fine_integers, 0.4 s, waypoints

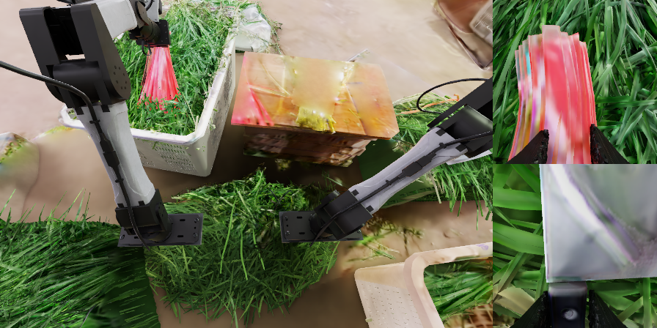R 244 -675 233, -9 -20 -97, -98 -18 13, 26. L 603 258 416, 71 -1 -71, -1 -100 1, 25. Camera -83 -8 840, 44 -2 -90, -2 -100 0
24415,-67531,23338,22536,-18601,822,2636,60322,25793,41573,28930,-116,12027,2497

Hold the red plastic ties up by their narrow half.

24750,-66453,26745,22639,-18616,800,7022,61018,25791,39982,29004,-103,11797,0
